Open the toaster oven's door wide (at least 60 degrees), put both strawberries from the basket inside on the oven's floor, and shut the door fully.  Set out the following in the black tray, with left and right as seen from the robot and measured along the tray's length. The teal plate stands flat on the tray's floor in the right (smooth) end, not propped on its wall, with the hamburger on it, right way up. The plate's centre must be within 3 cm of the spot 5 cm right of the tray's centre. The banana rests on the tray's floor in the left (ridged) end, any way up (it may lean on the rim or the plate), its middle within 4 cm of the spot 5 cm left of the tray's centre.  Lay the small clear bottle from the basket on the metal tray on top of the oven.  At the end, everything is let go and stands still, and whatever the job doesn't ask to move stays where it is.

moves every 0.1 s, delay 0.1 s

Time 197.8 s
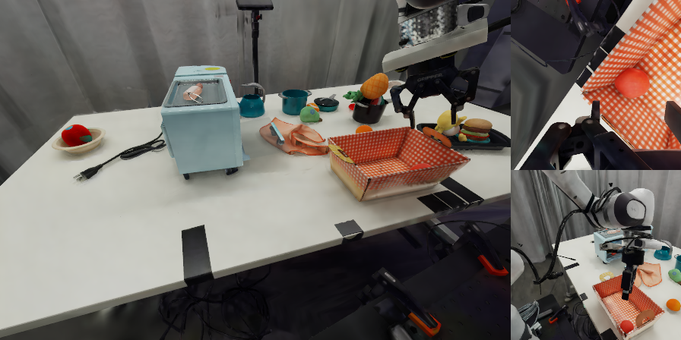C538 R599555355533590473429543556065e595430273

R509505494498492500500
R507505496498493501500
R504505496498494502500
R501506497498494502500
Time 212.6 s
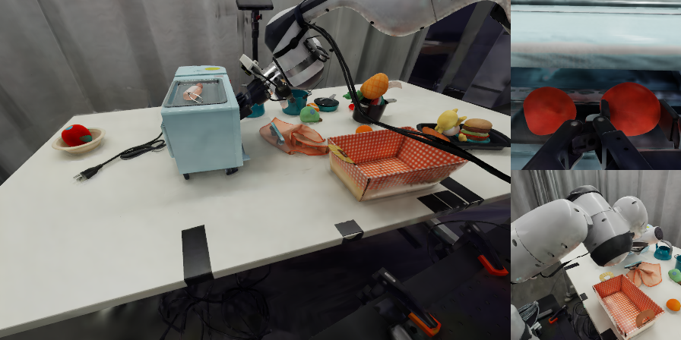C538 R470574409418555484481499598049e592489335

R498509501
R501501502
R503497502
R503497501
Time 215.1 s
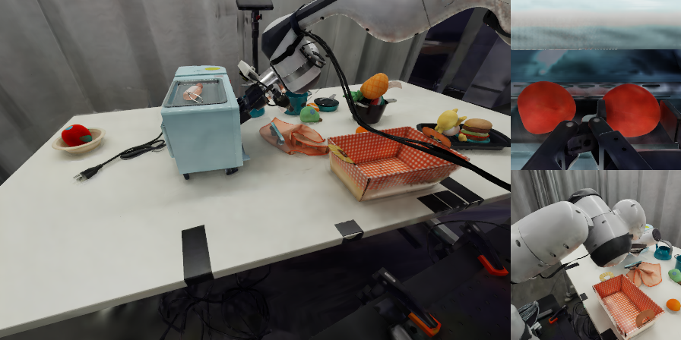C538 R470576409419556485482500598064e591490335

R517488504
R532477507
R543472509
R549470508
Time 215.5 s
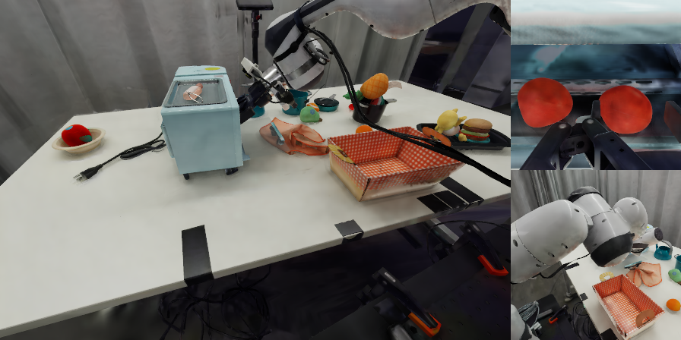C538 R476572412418556487483499599064e595487334

R549472506
R533481500
R531487502
R530492506499498498500
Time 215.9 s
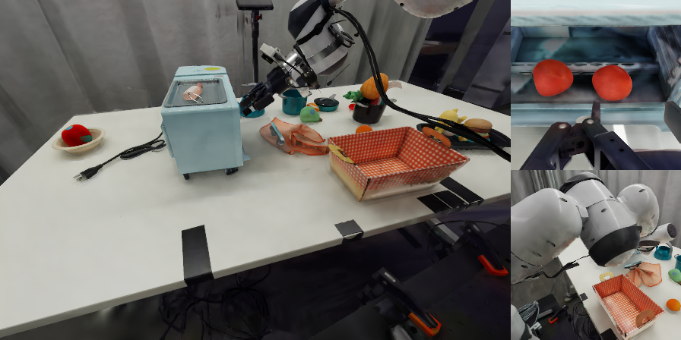C538 R489565416419557487483499599064e603482333

R535493511
R529495510
R533497514500498497500
R535499518501498496500
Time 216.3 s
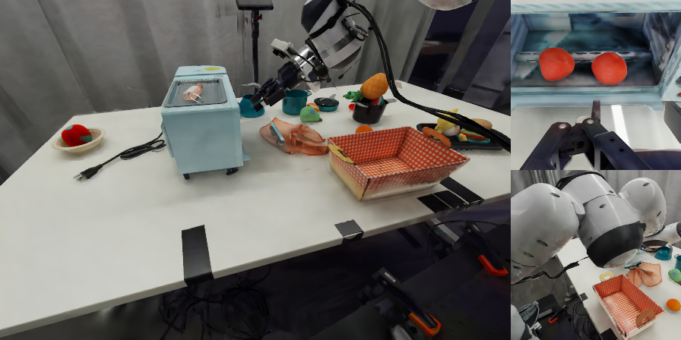C538 R498564418419557486483500599064e607480332

R539500522501498496500
R530499518501499497500
R530505519501499496500e497504502
R532511520501498495500
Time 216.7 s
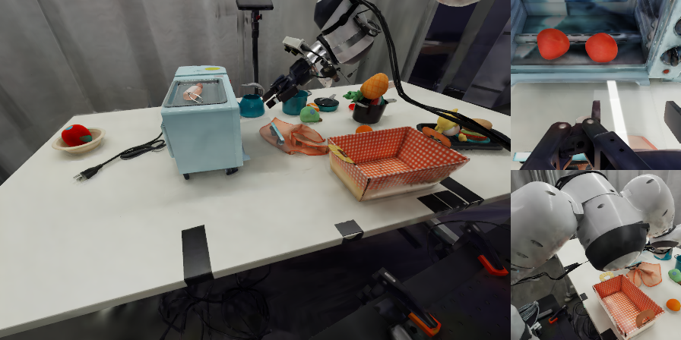C538 R509564424421559487483500599064e609480332

R533514521501498495500
R525512519501498496500
R518515517501498496500
R512518515500498497500
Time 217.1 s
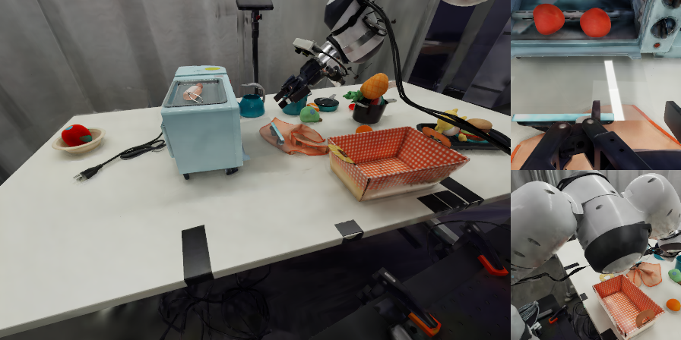C538 R519566428423563487483500599064e610481332

R509521514500498497500
R506521513500499497500
R505519513
R503516511
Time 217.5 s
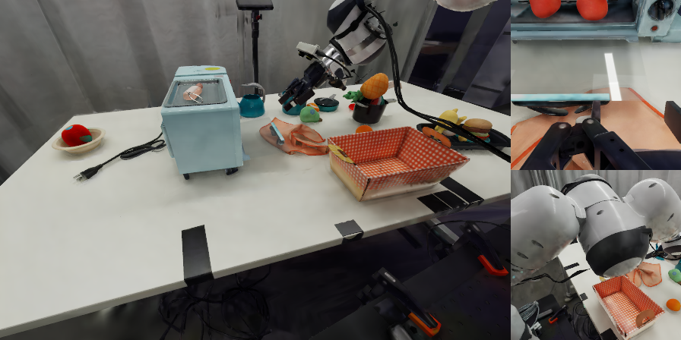C538 R522570430425565487483500599064e610483333

R503514511500498498500
R503513510
R503513510500498498500
R502513510
